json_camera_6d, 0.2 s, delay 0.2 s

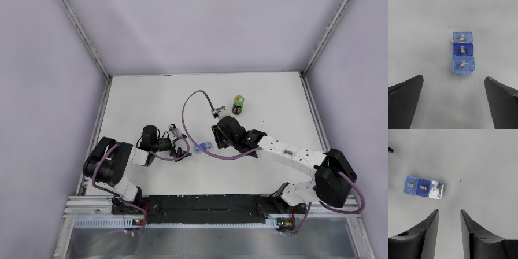R 111 38 933, -31 -20 93, 90 -38 22, 30. L -33 71 995, 94 -12 33, 28 83 -48, 86. Camera 955, -4 -50 -87
{"right": {"position": [0.111, 0.038, 0.933], "rotation": [-0.308, -0.903, -0.298, 0.900, -0.378, 0.216], "gripper": 0.030}, "left": {"position": [-0.033, 0.071, 0.995], "rotation": [0.216, -0.546, -0.809, 0.280, 0.829, -0.485], "gripper": 0.086}}

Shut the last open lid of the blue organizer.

{"right": {"position": [0.128, 0.042, 0.937], "rotation": [-0.338, -0.900, -0.274, 0.904, -0.392, 0.173], "gripper": 0.030}, "left": {"position": [-0.037, 0.085, 0.992], "rotation": [0.220, -0.560, -0.799, 0.261, 0.823, -0.505], "gripper": 0.086}}
